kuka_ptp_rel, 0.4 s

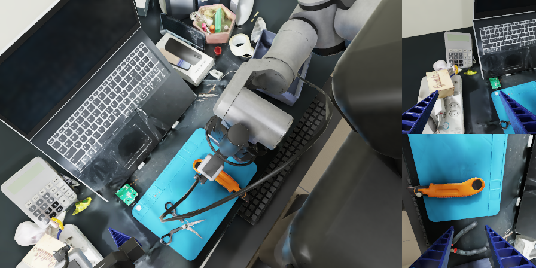R joints -61 -29 68 -118 -49 101 -85, 265 -33 99, 13 4 -99, 99 -1 13, 54. L joints 26 37 26 -143 55 58 95, 338 318 218, 78 -21 -59, -26 -96 0, 103. Camera 149 219 955, 20 -27 -94, -81 -59 0

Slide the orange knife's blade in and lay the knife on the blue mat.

R: PTP_REL {A1 -6.36, A2 5.94, A3 6.12, A4 7.77, A5 -6.90, A6 -4.61, A7 -3.62}
R: GRIP(52.9)
